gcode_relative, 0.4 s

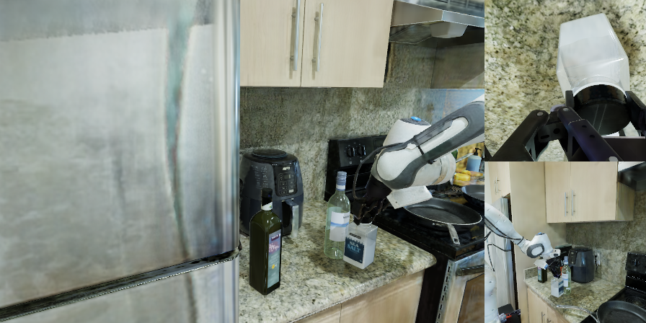R 448 -36 178, 33 0 -94, -4 100 -1, 54. Camera -171 641 575, 89 -37 -24, -39 -92 0

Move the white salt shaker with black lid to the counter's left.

G91 G1 X-9.4 Y57.7 Z-0.3 A-0.1 B0.0 C4.8 S13.5
